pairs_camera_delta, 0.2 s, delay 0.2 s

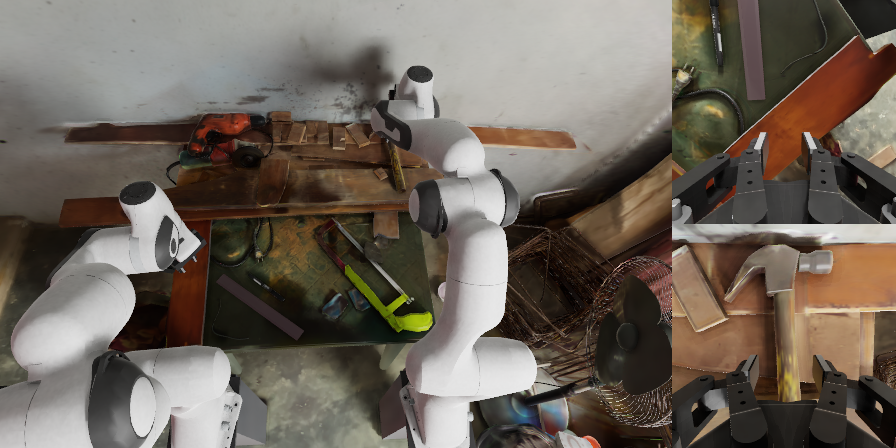R 205 -294 1406, -6 32 94, 100 -1 6, 49. L -399 102 1098, -2 50 86, -60 68 -41, 31. Camera 1196, 2 -51 -86

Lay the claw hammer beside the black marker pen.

R: position x=+0 y=-13 z=+16 rotation rx=+0.2 ry=-1.4 rz=-3.0 grip=+1 | L: position x=+1 y=+1 z=+1 rotation rx=-0.1 ry=+0.0 rz=-0.2 grip=-1
